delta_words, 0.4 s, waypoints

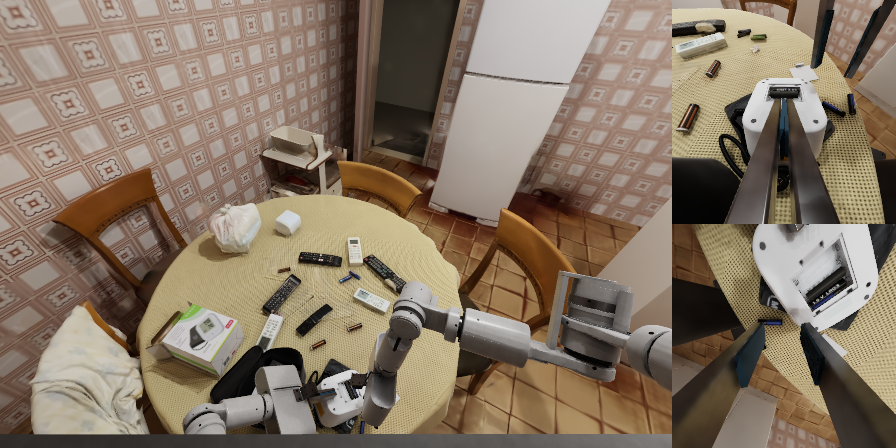R 72 796 234, -17 98 -12, 22 15 96, 34. L -17 802 261, 72 60 33, 41 0 -91, 0. Base. Camera 879, 0 66 75, 100 0 0

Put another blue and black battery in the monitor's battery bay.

R right 18 down 2 near 39 tipaway 7 ccw 24 tipright 6 close 1 L tipaway 0 B500500500
